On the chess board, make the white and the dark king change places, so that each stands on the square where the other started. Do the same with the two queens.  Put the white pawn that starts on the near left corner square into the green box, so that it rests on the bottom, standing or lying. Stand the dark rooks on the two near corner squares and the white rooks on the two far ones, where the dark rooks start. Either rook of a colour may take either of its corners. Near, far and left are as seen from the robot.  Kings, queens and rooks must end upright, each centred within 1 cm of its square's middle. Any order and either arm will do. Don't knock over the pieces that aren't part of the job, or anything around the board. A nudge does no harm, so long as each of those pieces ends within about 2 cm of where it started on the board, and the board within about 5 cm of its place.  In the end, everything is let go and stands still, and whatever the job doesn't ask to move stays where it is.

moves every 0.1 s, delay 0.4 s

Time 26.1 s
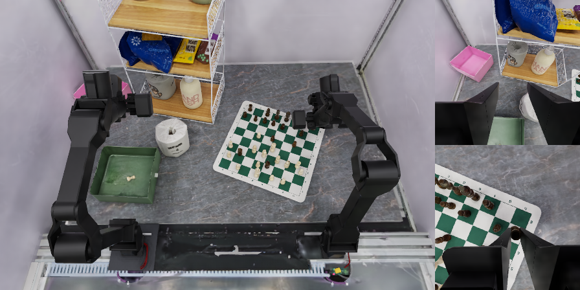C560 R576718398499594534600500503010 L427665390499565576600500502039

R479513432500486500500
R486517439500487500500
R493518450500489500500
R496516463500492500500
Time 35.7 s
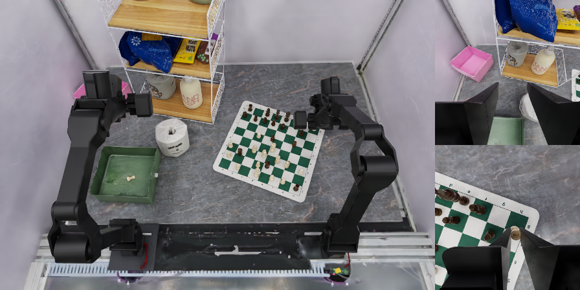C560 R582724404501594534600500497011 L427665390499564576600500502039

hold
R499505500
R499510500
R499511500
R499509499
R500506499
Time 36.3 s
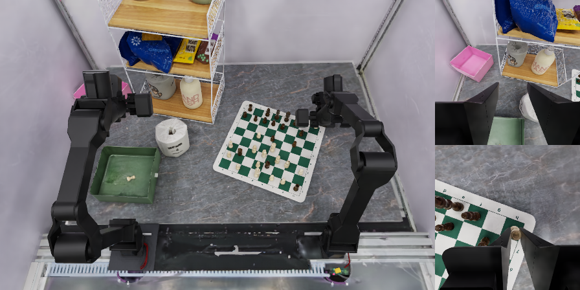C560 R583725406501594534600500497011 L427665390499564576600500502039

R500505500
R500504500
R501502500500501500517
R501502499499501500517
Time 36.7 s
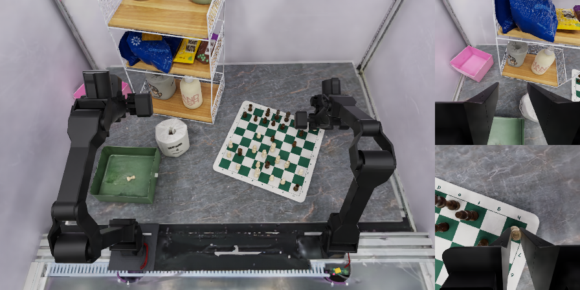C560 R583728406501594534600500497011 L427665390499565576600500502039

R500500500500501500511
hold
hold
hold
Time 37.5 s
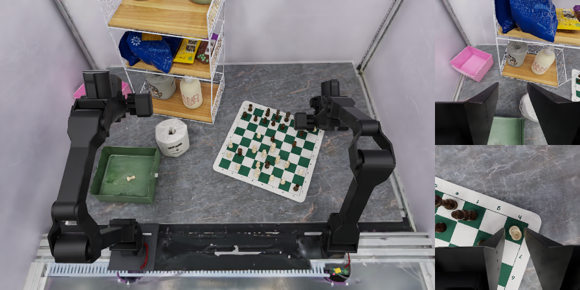C560 R583730406501594534600500496027 L427665390499565576600500502039

R500485500
R500484501
R500487500
R500493500
hold
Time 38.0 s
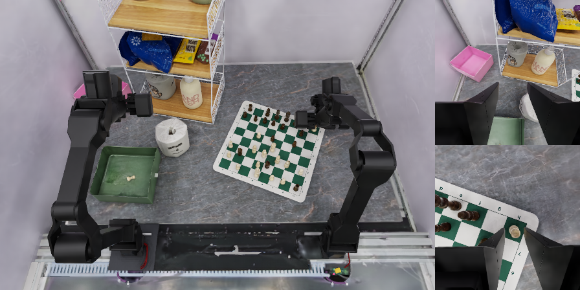C560 R583725405501594534600500496027 L427665390499565576600500502039

hold
hold
hold
R493497505500496500500
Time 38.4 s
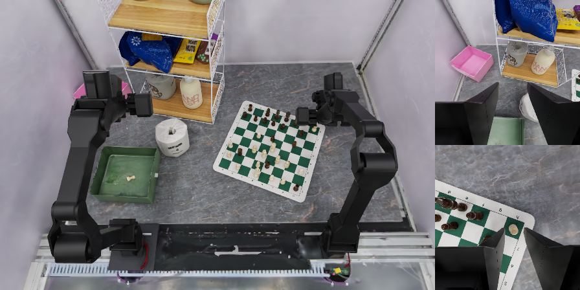C560 R583722406501594534600500496027 L427665390499565576600500502039

R475491516500488500500
R456484526500480500500
R442482528500474500500
R444482524500476500500
R460488514500483500500
R483495506500493500500
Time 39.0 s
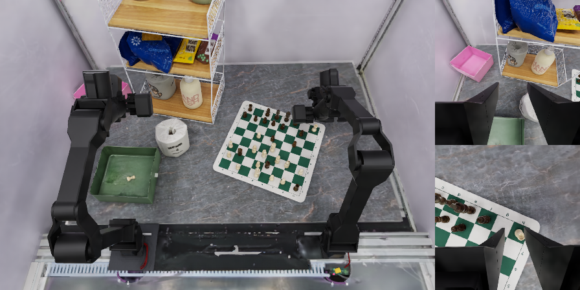C560 R577720410498594534600500506027 L427665390499565576600500502039

R497500501
hold
hold
hold
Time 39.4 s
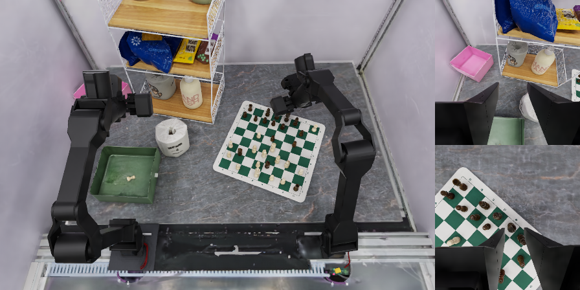C560 R558714417489594532594500534027 L427665390499565576600500502039

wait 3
R501506500
R500512500
R500515499
R499514499
R500514499
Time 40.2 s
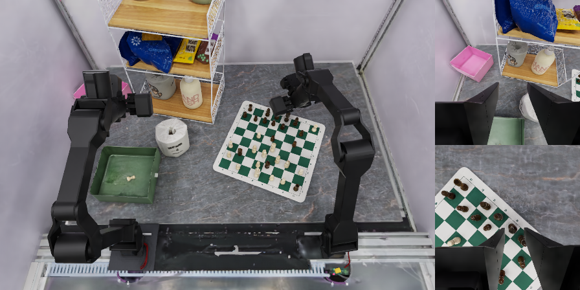C560 R558715417489594531594500534027 L427665390499564576600500502039

R500515500
R500511500
R500507500
R500505500
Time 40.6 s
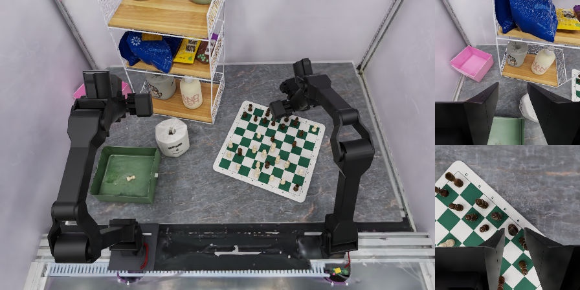C560 R558721417489594531594500534027 L427665390499564576600500502039

R500505499500500500493
R500505499500500500493
R500502499500500500488
R500501499500500500491
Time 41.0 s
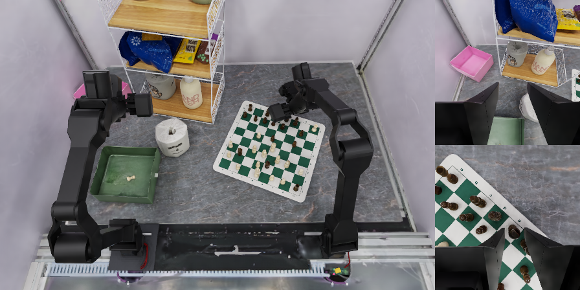C560 R558724417489594532594500534027 L427665390499564576600500502039

R499500500500499500495
hold
hold
hold
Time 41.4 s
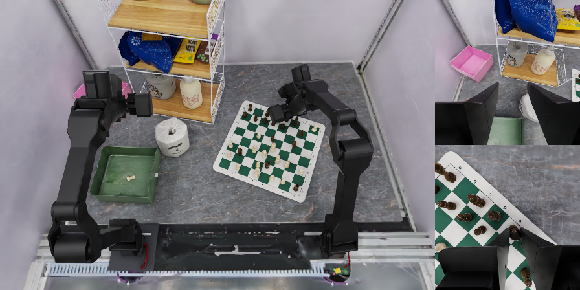C560 R558726417489594532594500534014 L427665390499564576600500502039

R499496500500500500506
R500492500
R500488500
R500486499
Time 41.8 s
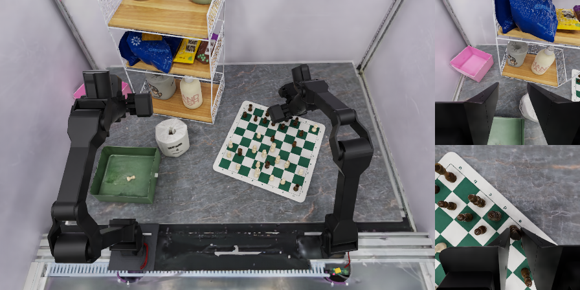C560 R558725417488594532594500534013 L427665390499564576600500502039

R500484500
R501485500
R500484500
R500484500
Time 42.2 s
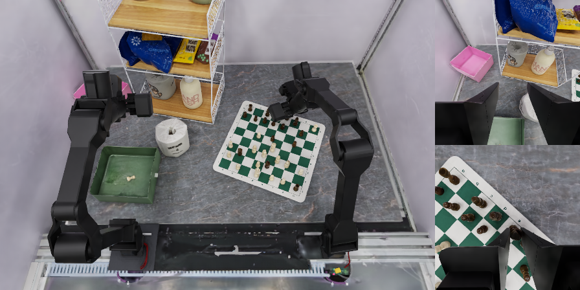C560 R558722417488594532594500534013 L427665390499564576600500502039

R500488500
R501494501
hold
hold
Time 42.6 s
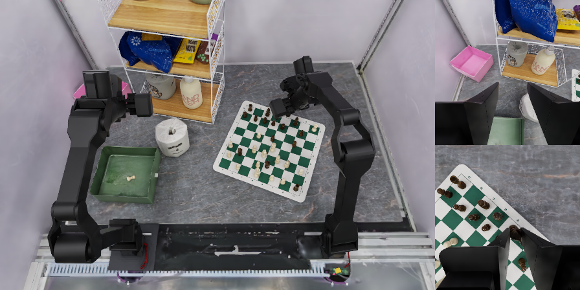C560 R558716417488594532594500534013 L427665390499564576600500502039

hold
hold
hold
hold
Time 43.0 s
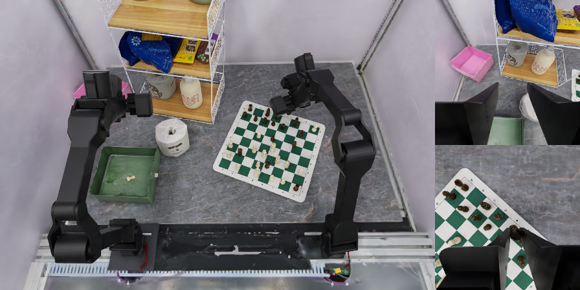C560 R558714417488594532594500534013 L427665390499565576600500502039

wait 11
R502500494500502500500
R503500488500505500500
R504500485500506500500
R504500486500506500500
R505501486500506499500
R504501485500507500500
R505502485500506500500
R505504486499506500500
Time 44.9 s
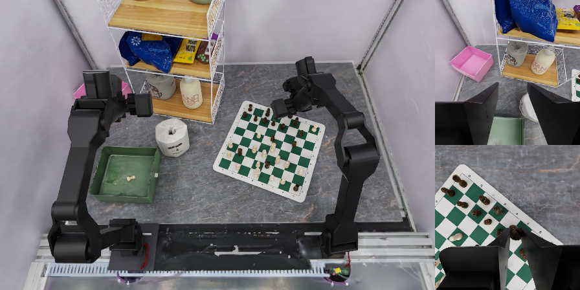C560 R559714413490594532596501528013 L427665390499565576600500502039

R504506487500506500500
R503505490500504500500
R501508496
R500512499
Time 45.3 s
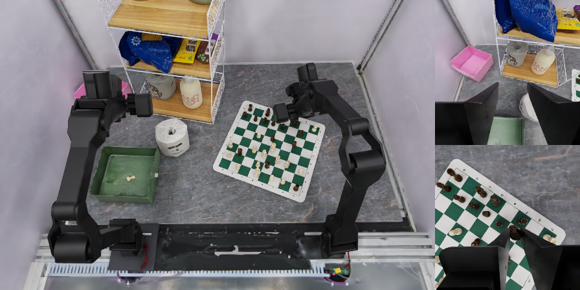C560 R561715407493594533598500520013 L427665390499565576600500502039

R500515500
R500516500
R500516499
R499512499
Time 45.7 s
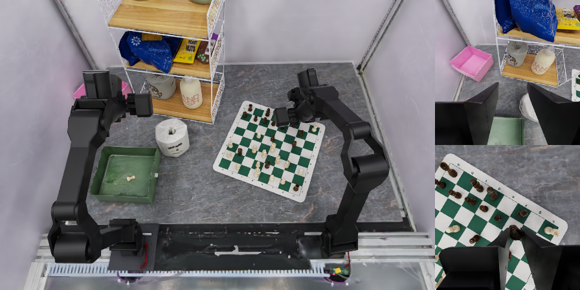C560 R562717404494594533599501515013 L427665390499565576600500502039

R500508499
R500507499
R500505499
R500505499
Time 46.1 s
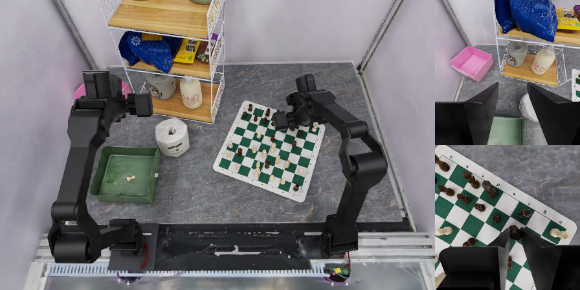C560 R562723404494594533599501515013 L427665390499565576600500502039

R500502500500500500514
R500501500500500500514
R500501500500500500509
hold
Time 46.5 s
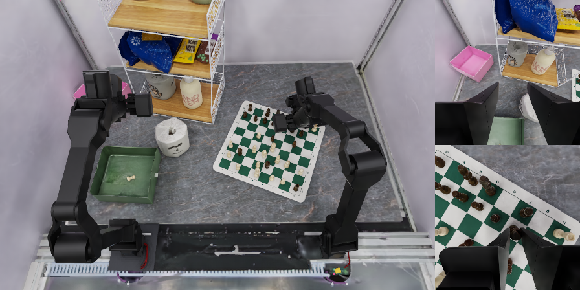C560 R562725404494594533599501515013 L427665390499565576600500502039

hold
hold
hold
R501497499
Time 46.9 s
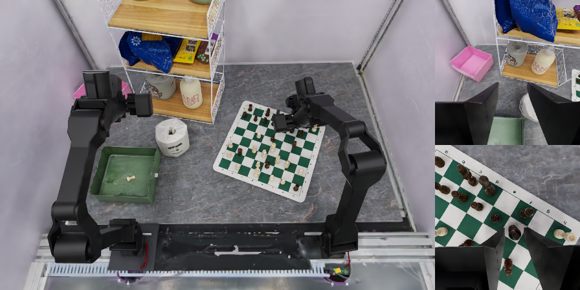C560 R562725404494594534599501515027 L427665390499565576600500502039

R500492500
R500488501
R500485501
R500484500
R500484500
R500484501
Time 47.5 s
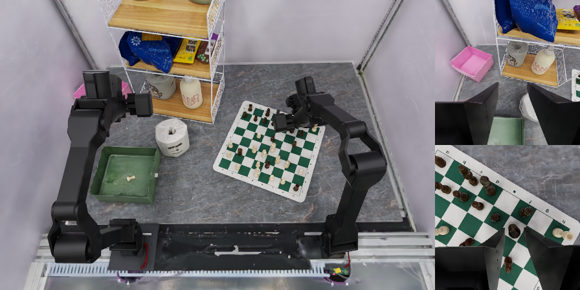C560 R562723404494594533599501515027 L427665390499564576600500502039

R500490501
R500496501
hold
hold
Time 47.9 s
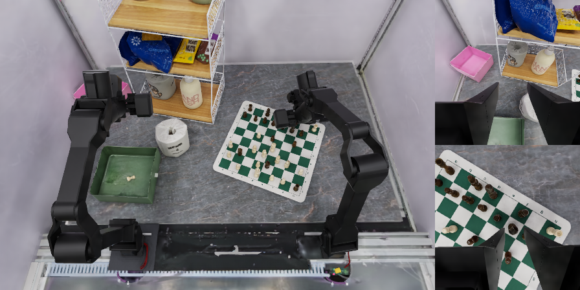C560 R562718404494594533599501515027 L427665390499564576600500502039

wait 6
R493500495499498499500
R472498482500492500500
R449498462500484500500
R436499443499478500500
R434500431499475500500
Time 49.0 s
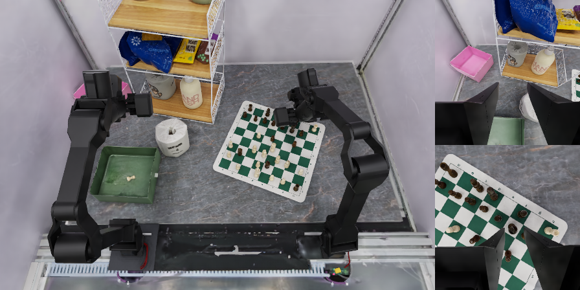C560 R561716404494594533599500516027 L427665390499564576600500502039

R442502425500474500500
R455504428500476500500
R470506439499481499500
R484504461500488499500
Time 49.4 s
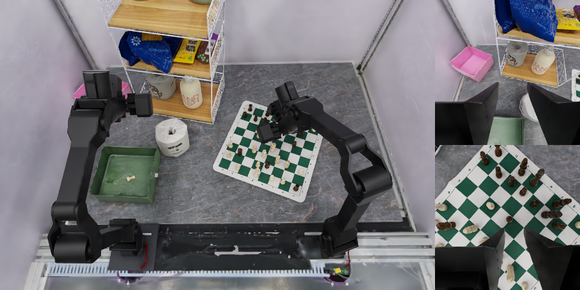C560 R541715387487594531593500538027 L427665390499564576600500502039

R495502484500495500500
R500501497
hold
hold
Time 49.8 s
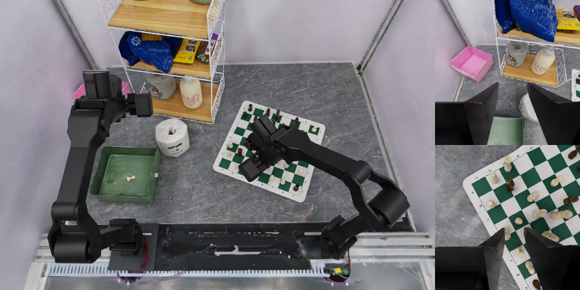C560 R525716361479594526577500564027 L427665390499564576600500502039

hold
hold
R500506499
R500512499
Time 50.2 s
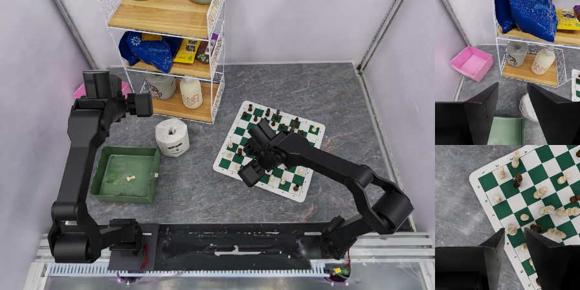C560 R524716359478594525576500565027 L427665390499564576600500502039

R500515499
R501515499
R501515499
R501510499
R500506500
R500505499
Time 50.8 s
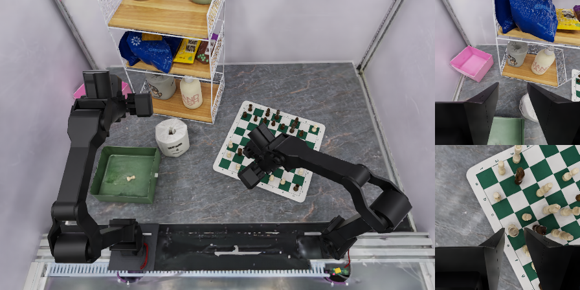C560 R525721359478594525576500566027 L427665390499564576600500502039

R500505499500499500493
R500505500500500500493
R500502500500500500488
R500501500500500500491
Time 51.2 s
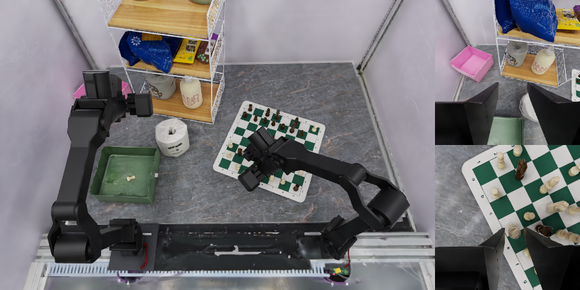C560 R525725359478594525576500566027 L427665390499564576600500502039

R501500500500500500494
R500500500500500500495
hold
hold
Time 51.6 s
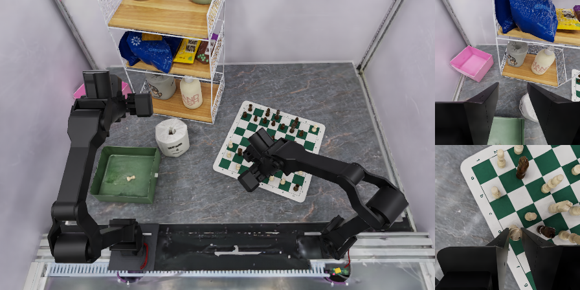C560 R524726359478594526575500566015 L427665390499564576600500502039

R500496499500500500505
R500492500
R500487501
R500485501
R500485500
R499484501
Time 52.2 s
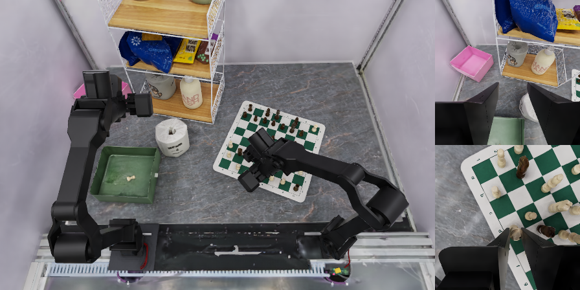C560 R525725358478594525575500566014 L427665390499564576600500502039

R499484500
R499484500
R500484500
R500486500
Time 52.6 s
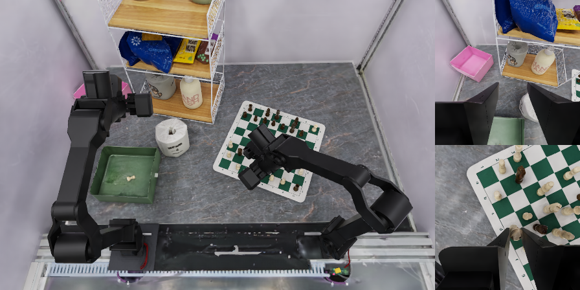C560 R525719358478594525575500566014 L427665390499564576600500502039

R500492501
R500497500
hold
hold
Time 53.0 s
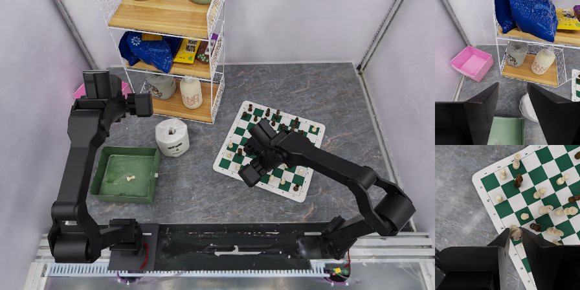C560 R525714358478594525575500566014 L427665390499564576600500502039

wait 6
R501499507500502500500
R504496526500508500500
R510494550500516500500
R520495570500523500500
R532498583501528500500
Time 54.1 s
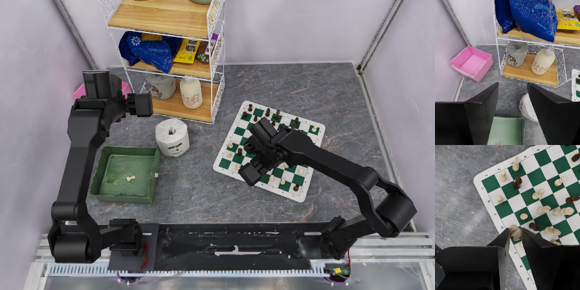C560 R525712359478594525576500565014 L427665390499564576600500502039

R546502588501530500500
R555507583501529501500
R557510570501526501500
R551511552500521500500
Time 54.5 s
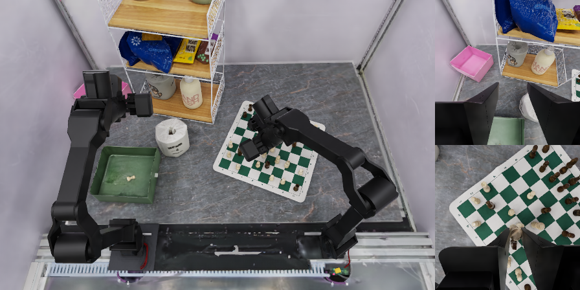C560 R530711380485594530589500546014 L427665390499564576600500502039

R533507531500513500500
R514503512500505500500
R502501503
hold
